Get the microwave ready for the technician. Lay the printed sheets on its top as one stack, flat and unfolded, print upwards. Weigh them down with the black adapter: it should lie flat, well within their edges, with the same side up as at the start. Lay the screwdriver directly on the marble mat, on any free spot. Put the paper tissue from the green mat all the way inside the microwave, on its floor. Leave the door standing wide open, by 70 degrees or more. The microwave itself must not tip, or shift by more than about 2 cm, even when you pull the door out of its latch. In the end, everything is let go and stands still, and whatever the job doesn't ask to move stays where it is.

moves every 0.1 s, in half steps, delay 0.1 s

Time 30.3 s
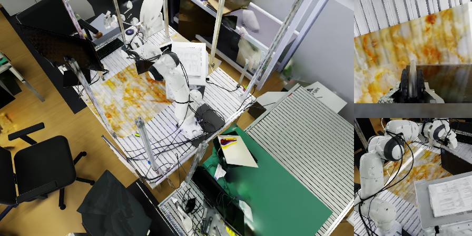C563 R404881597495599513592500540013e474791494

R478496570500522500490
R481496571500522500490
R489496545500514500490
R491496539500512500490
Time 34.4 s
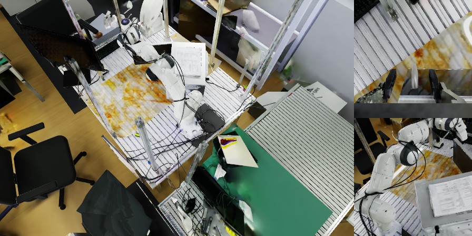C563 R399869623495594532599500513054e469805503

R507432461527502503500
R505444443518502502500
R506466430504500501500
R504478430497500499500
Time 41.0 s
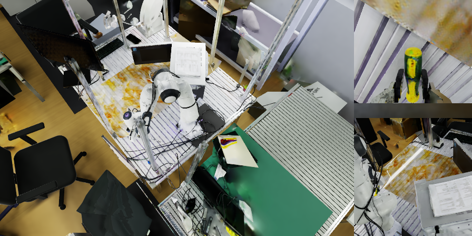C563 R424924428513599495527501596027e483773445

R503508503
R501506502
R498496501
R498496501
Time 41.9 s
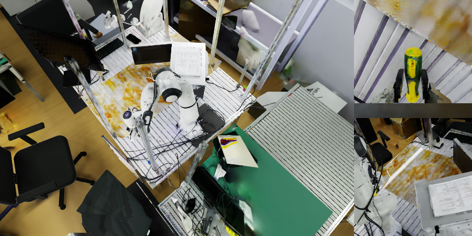C563 R423925429513599496527500596027e484772446

R456478554
R460478553
R463480543
R461480544
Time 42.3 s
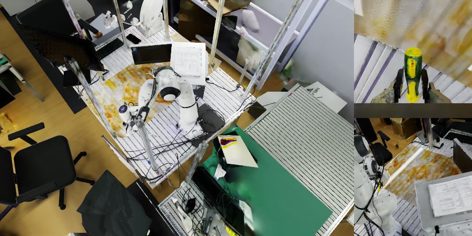C563 R413920441513599496528500596027e483772449

R460482549
R461484550
R460488549
R458490547
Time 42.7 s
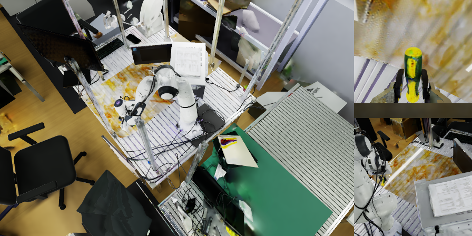C563 R406917450513599496528500596027e481773451

R456496550
R456500550
R458504549
R458506547
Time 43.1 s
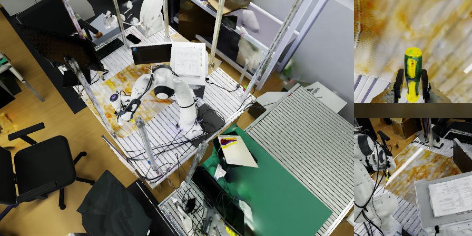C563 R397917461513599496528500596027e476776453

R458510547
R458512547
R457516545
R457516545
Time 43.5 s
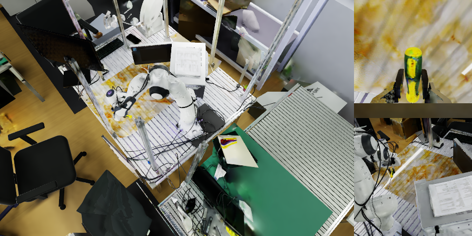C563 R388919471513599497527500596027e469781456

R457518545
R459518545
R475510524
R480508520
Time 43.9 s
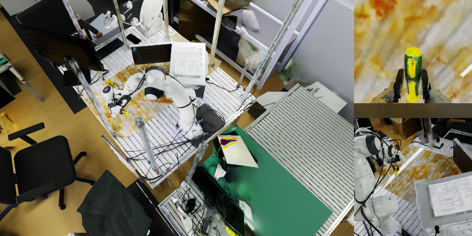C563 R381923480514599497528499596027e462787459

R480506520
R474510529
R482510519
R492514503
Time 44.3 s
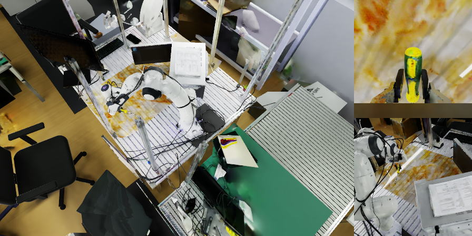C563 R377924485514599497527499596027e459790460

R498516494
R499520496
R497516499
R497512499
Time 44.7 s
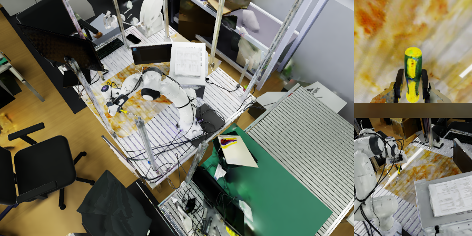C563 R377928485514599497527499596027e457792461

R499512498
R499512498
R497510499
R497506499
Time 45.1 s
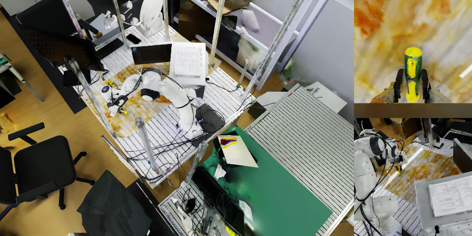C563 R377930485514599497527499596027e456793461

R497502499498500501529
R499502498498500501529
R497500497498500501523
R499502496498500501505
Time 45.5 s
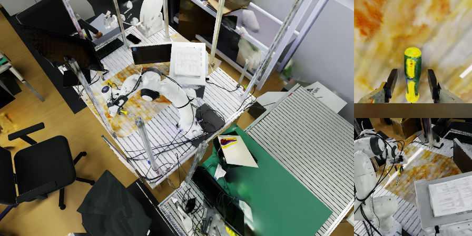C563 R377930485514599497527499596054e456793461

hold
hold
hold
hold
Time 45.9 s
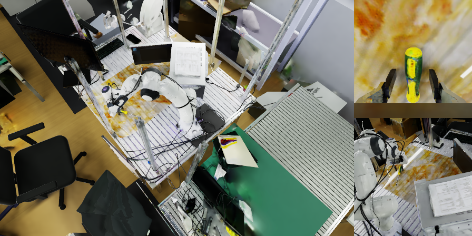C563 R377930484514599496527500596054e458791461

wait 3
R506456498
R513412495500498500500
R543392482501490502500
R568412469501482504500
R583442459501480504505
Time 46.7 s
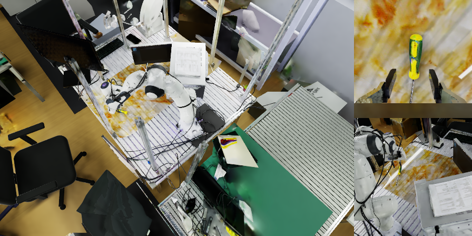C563 R385911480512599497519501598056e472780459

R579442459501480504505
R576432462501480504506
R579432461502480506500
R581436460500480506506
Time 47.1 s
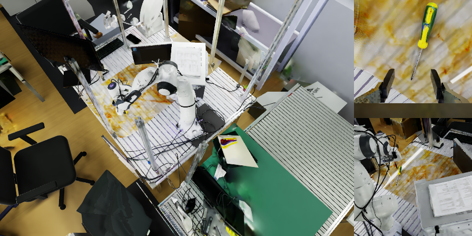C563 R398899472509600498505501600062e489770457

R579436461499480504505
R579436461501480504506
R579436461501482504500
R579436459500482506506
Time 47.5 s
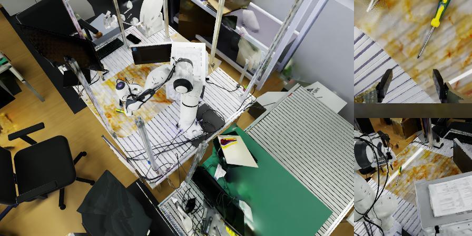C563 R414886464506600499491501600069e514765457

R580436462499480504505
R579436461501480504506
R579436459501480504500
R579436461501480504506
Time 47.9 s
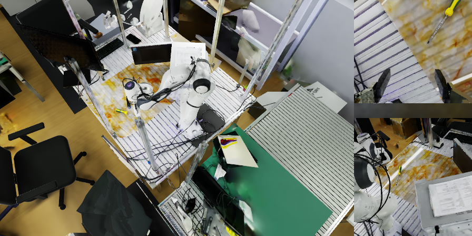C563 R429872455502600500476501597077e540768458

R580438462499480504500
R548464478501488502500
R516492492
R495510504
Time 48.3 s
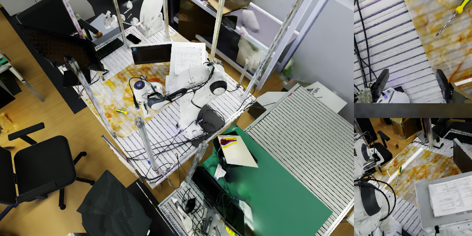C563 R440864450500600500467500594081e557774460

R494504502
R503496501
R504498501
hold
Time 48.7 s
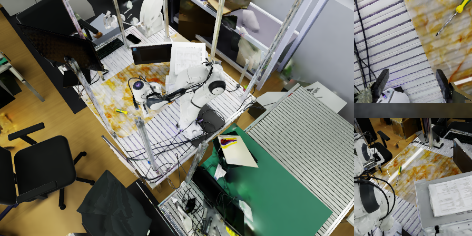C563 R439864450500600500467500594081e556773460

hold
R498502490e499500503
R500506460500496500500e495498508
R504510418500490500500e489496517
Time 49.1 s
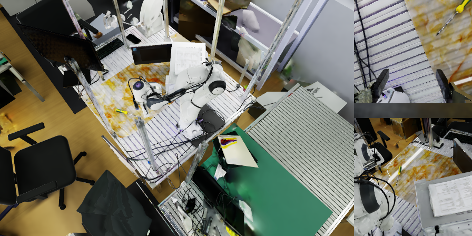C563 R439864448500600500466500594081e555773461

R515514377498486501500e484494525
R533518350499484503500e479494529
R557524330499482503500e476494532
R588530319500480500500e469492531
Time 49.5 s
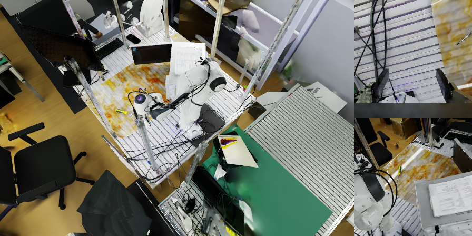C563 R446868418499600500453499589081e551772466

R616534322500478500500e463490528
R642534335500476500500e463492526
R671538355498476501500e467494525
R689538382497478499500e468494522
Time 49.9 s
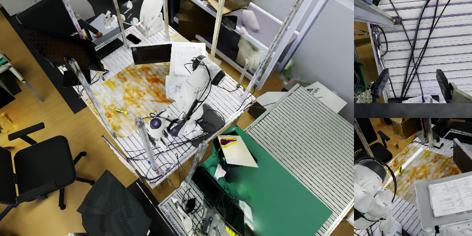C563 R476875384499600500438499578081e545771472

R696540414499478498500e469494520
R691538446499480498500e469494515
R677534472499482498500e472496512
R657530494500484500500e477498513
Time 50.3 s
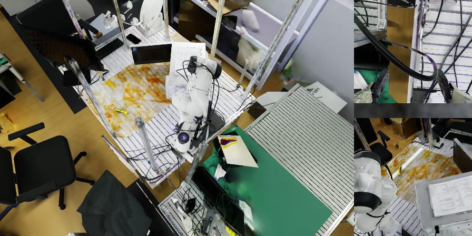C563 R516883371500600500426500567081e539770476

R628526507500488500500e481498507
R591520510499492498500e486498503
R550512508e492498501
R518504502e497500499
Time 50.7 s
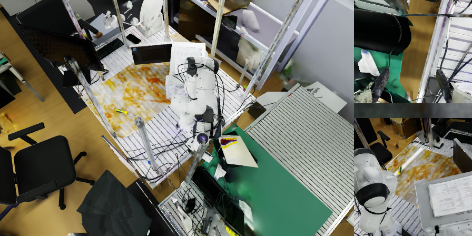C563 R536887373500600500421500561081e535769478

hold
hold
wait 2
R505502496e497496492
R512506487501498502500e489490474
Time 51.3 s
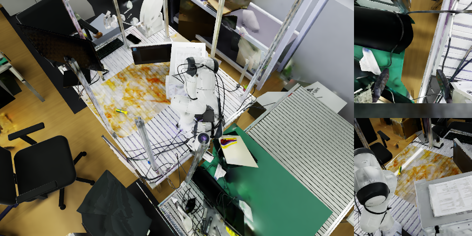C563 R536887372500600500421500562081e534769476

R524512472e477482449
R536522459e467476421
R545532449501502502500e462478397
R554546444e464484379
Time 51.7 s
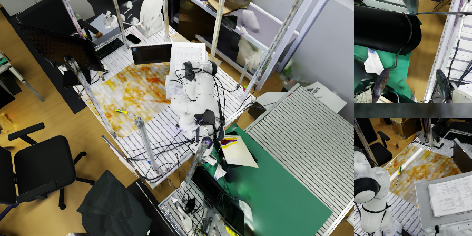C563 R545892364499600500421499561081e529766459

R565558440e472496365
R571572442e482508357
R576584447e494524355
R580594458e509538361
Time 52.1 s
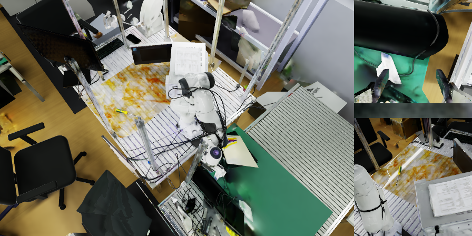C563 R561908353499600501421499561081e527769432

R578600469e519548372
R570602481e525556389
R561596493497500499500e530556406
R551582499e532552429
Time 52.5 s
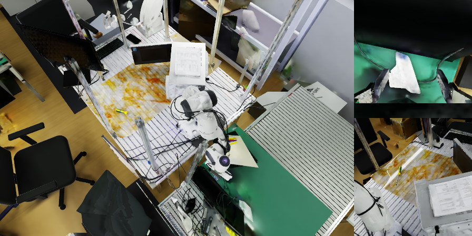C563 R575929351500600500421500561081e531778410

R535560502e525540451
R520534501e516524473
R506512500e505508492
R497498499
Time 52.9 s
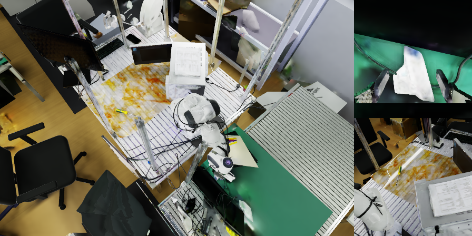C563 R579936351500600500421500561081e534784403

R497498497
hold
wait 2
R500512500
R500526500
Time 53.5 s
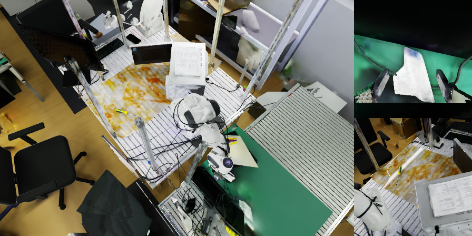C563 R579936351500600500421500561081e534785402

R502532499
R501526497e488522472
R501512496e480514480
R497508497
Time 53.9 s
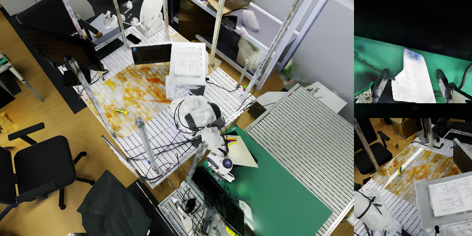C563 R579941351500600499421500561081e535787399

R499508498
R505506502
R503506501502500499495
R499506503502500499495e493506492
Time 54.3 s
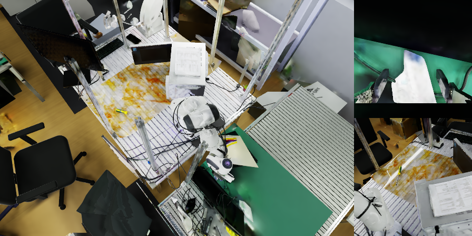C563 R579942351500600499421500561078e533788398

R499506503502500499492
R499506503502500499492
R499506503502500499492
R499506503502500499492
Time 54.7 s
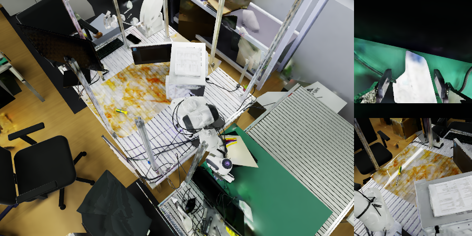C563 R579942351500600500421500561069e532788397

R499506503500500500492
R499504503500500500492
R499504503500500500492
R499504503502500499492
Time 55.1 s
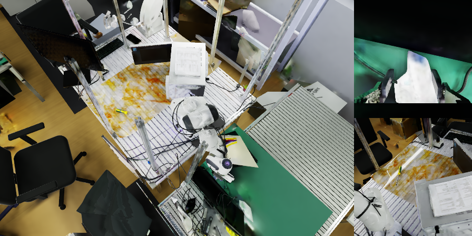C563 R579942351500600500421500561062e532788397

R499504503502500499495
R499504503500500500506
R499462503
R499420503
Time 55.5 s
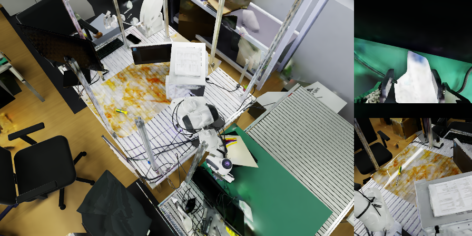C563 R579941351500600500421500561062e531787399

R498426501
R496468501
R502512506
R501508497
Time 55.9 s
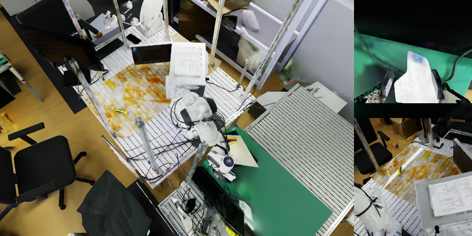C563 R579933352500600501421500561062e529782405

R500490494
R499492498
hold
hold
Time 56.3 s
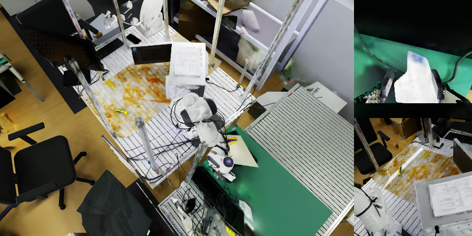C563 R579932351500600500421500561062e529782404

hold
hold
R486460516500494500500
R471420532500488500500
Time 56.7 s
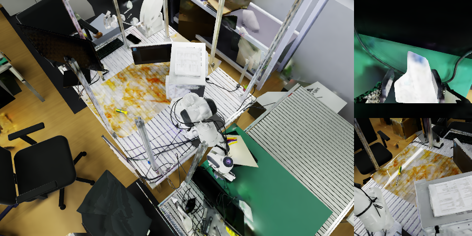C563 R578928352501600500419501559062e528777412

R448396551501482502500
R445406558503480501500
R448422561504480499500
R446418558502478499500
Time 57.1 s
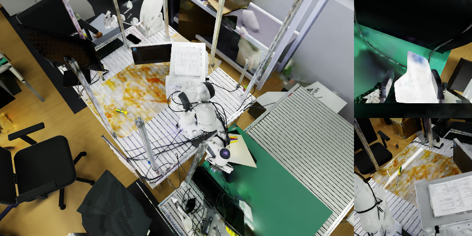C563 R568911361500600500412500548062e527769434

R447414560500478500500
R450414561499478498500
R449418559501478497500
R444418557502480499500
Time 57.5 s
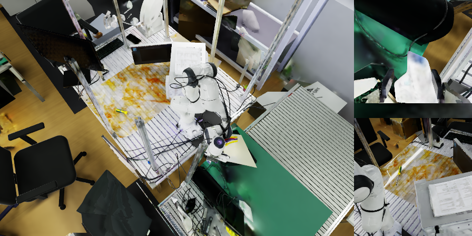C563 R555891374499600499405500532062e530768472

R448418557502478499500
R448418557501478497500
R446418558501478497500
R444416557500478500500
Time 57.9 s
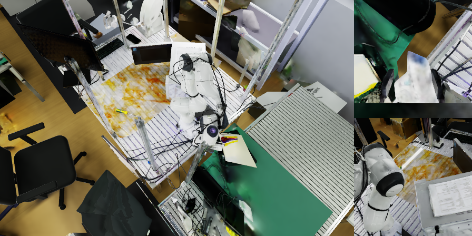C563 R546876384500600500402500518062e526777496

R446416558500478500500
R447420560502478499500
R468454535502488499500
R489486510
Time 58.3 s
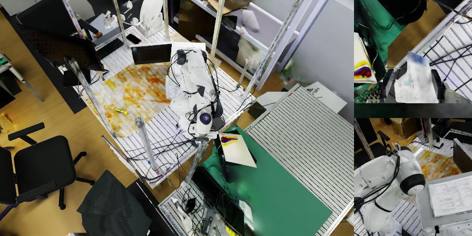C563 R536860395501600499400501505062e521788512

R502508495
R501504497
hold
hold
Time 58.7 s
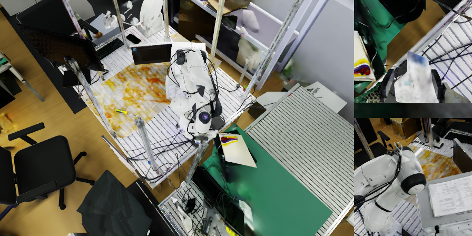C563 R536861394500600500400500505062e520789513

hold
R497500499e504498499
R489498493500504500500e511494494
R476496485502508499500e521488486
R459496475502510499500e532478476
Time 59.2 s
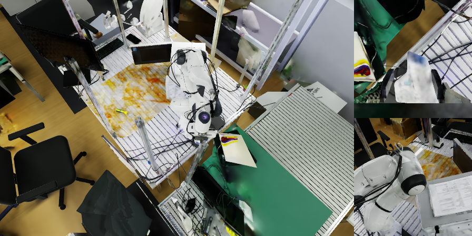C563 R533861392501600500400501509062e524788511

R444496469503512497500e538470465
R428494466503516497500e543468459
R414494468503518497500e544466452
R399494467501520497500e545462441
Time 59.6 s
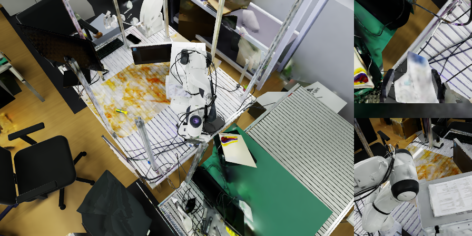C563 R520860387503600502402502520062e531783504

R382498473503524497500e542462434
R364498483503526497500e537460425
R352500496502528495500e528460418
R339504514501530496500e518464415
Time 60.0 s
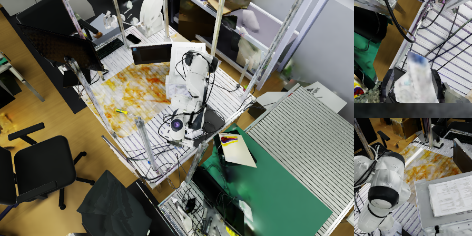C563 R489860384507600502410505543062e538775488

R328508537503532497500e507466413
R322512560503534497500e493466411
R321516586503536497500e477470415
R325520617503536497500e468474422
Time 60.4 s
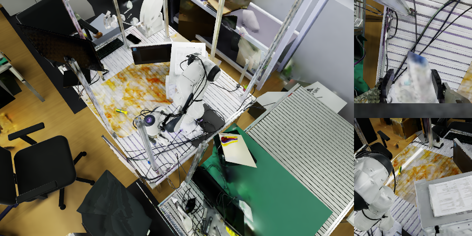C563 R457862396509600502423506563063e537769473

R337526644503536497500e456478431
R353530668503536497500e444482439
R372534691505536496500e436486453
R397534710505536496500e432490465
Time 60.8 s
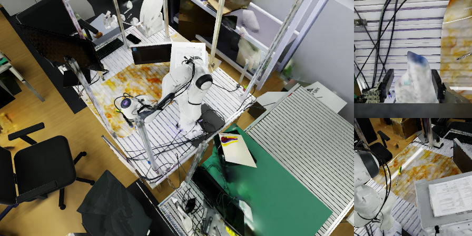C563 R426868432512599501444506583063e528765461

R425536721505536496500e431494480
R456538731505534496500e432498495
R486540731507532495500e434502507
R511540724506532494500e438504516
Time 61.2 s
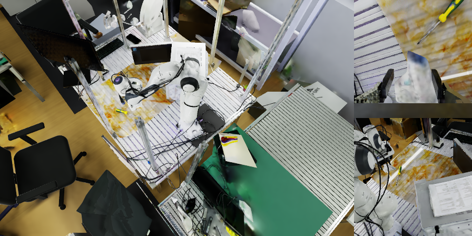C563 R416876480516599501469504595063e514765459

R536538710506530494500e443508525
R555536697504526492500e451510529
R569534677504524494500e460510531
R575532654504520492500e465510534
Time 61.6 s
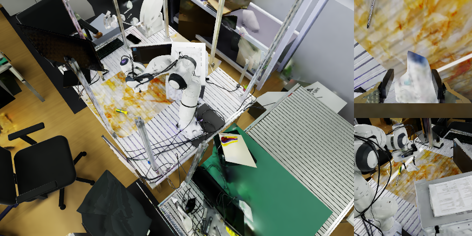C563 R428883522521598500491502600063e505766464

R574528628504518494500e474510533
R570522604502516495500e479510529
R560518583502510495500e486508526
R546514556501506496500e490506521
